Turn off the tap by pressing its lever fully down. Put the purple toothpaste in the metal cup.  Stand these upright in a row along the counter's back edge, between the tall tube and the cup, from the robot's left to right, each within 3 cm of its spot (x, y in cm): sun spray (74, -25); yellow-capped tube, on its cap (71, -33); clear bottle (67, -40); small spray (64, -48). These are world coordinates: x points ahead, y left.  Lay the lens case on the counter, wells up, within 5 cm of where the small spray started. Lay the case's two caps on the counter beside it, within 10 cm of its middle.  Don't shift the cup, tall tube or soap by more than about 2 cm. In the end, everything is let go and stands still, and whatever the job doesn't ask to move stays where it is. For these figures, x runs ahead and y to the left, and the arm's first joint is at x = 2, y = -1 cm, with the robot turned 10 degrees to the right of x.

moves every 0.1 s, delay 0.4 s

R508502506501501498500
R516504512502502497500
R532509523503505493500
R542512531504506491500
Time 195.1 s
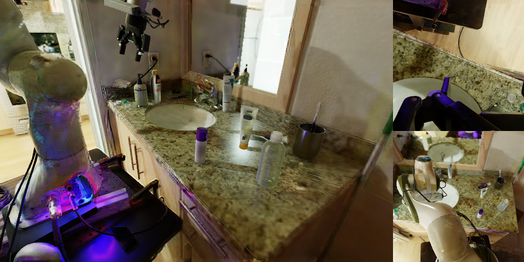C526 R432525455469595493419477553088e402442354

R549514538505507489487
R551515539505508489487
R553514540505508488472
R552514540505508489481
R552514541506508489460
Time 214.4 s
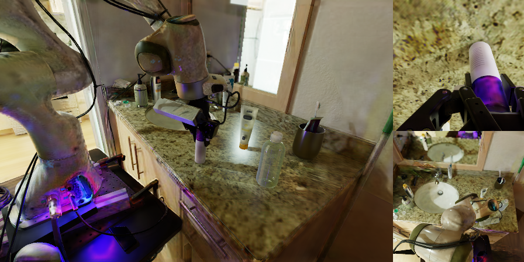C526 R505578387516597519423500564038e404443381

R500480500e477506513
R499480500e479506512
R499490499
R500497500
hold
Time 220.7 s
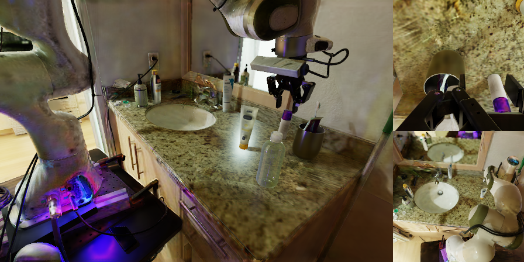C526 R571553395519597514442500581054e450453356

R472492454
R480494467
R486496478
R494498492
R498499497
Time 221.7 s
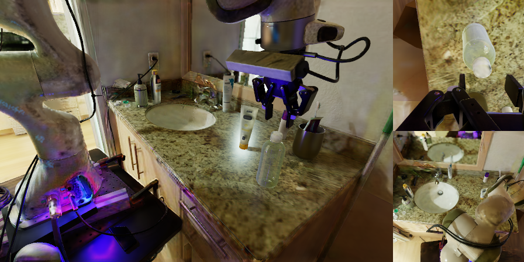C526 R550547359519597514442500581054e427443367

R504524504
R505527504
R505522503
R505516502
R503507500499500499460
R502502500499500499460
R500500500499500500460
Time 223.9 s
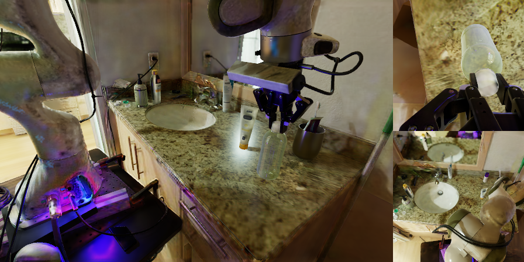C526 R552552361519597514442500581029e430444364

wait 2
R502492506
R503484511
R506468523
R507458529
R510450537
R511450538
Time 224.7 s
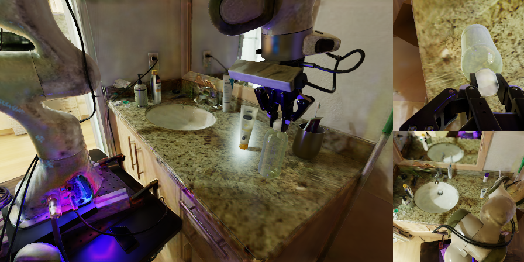C526 R553550362520597515442500581029e429443365

R512451539
R512452540
R514455543
R515458545
R517465549
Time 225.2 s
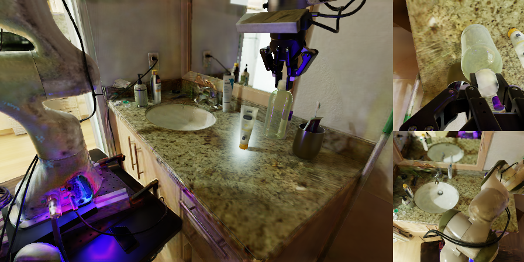C526 R558527380520597515441500581029e427443370

R518470552
R519494555
R520514555
R518537550e538519504
R518543544e533518510
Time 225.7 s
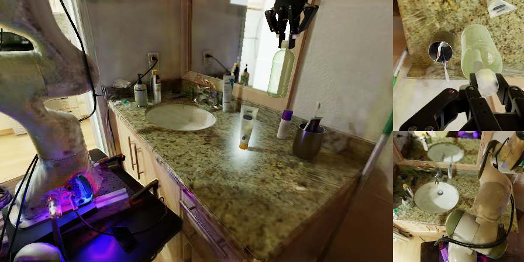C526 R564506405520597515441500581029e435445366

R514548535
R514551534
R513555530
R512556529
R510549523
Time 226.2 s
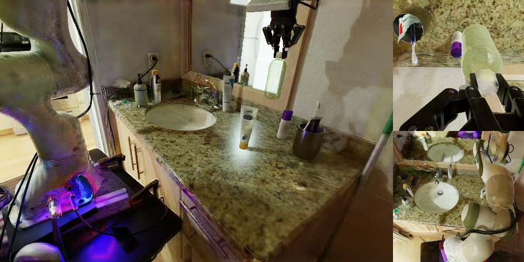C526 R572517429519597515441499581028e453453363

R509543518
R506533510
R503528506e506508509
R502519502e502503507
R500512501
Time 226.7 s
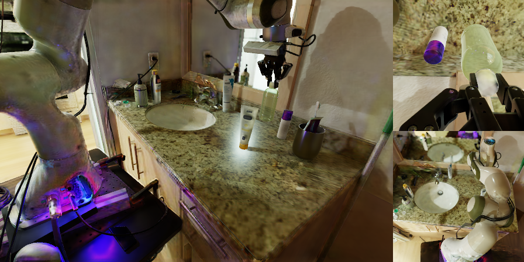C526 R577548446519597515442499581028e468465368

R500503501
R500501500
hold
hold
R500500501500500500518
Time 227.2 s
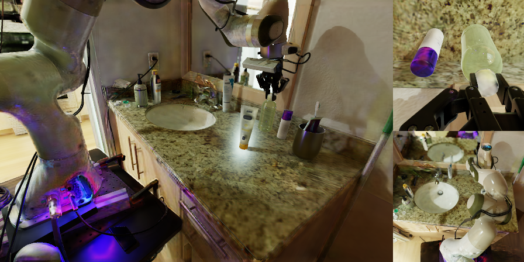C526 R578559448519597514442500581028e471469370

R500500501500500500518
R500499500500500500518
R499500500500500500511
hold
hold
R498491499
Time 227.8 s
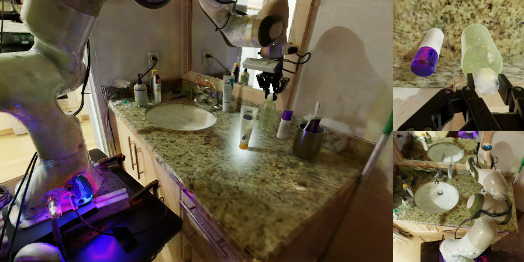C526 R578559448520597514442500581039e471469370

R497482498
R489473491499505500500
R483471485500510501500
R475482476500519500500
R470494470500525500500
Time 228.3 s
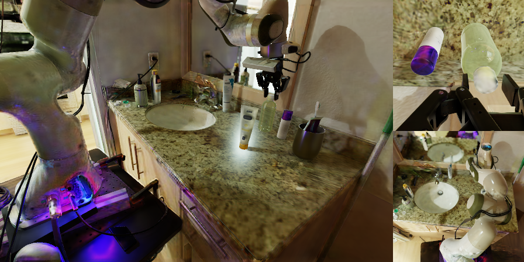C526 R578557448520597514442500581047e470468370

R468503469500527500500
R469500470500527500500
R471498469500527500500
R470498470500527499500
R469500470500526499505
